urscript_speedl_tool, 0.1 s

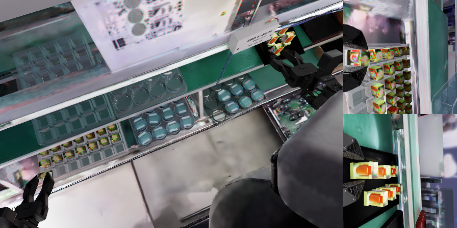R 403 646 451, -28 34 90, 95 0 30, 40. L -488 783 0, -19 50 84, 97 0 23, 31. Camera 852, 0 95 30, 100 0 0

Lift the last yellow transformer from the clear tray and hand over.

speedl(in_tool([0.001, 0.002, -0.028, 0.00, 0.00, 0.00]), a=5) # right
rq_move(143) # right
speedl(in_tool([0.053, 0.001, -0.026, 0.00, 0.00, 0.00]), a=5) # left
rq_move(207) # left
